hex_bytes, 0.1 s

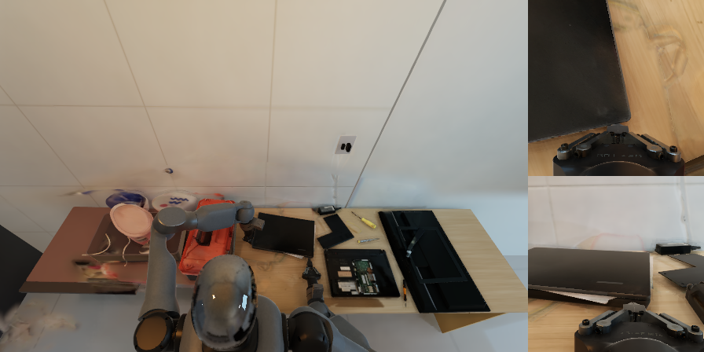R 275 1251 534, 4 30 95, 100 2 -4, 0. L -34 1247 616, 10 99 -5, -38 -1 -93, 0. Camera 1269, 2 74 67, 100 -3 0

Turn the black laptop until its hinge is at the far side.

8047F87FD800800800FFF7E68067F0800800800FFF
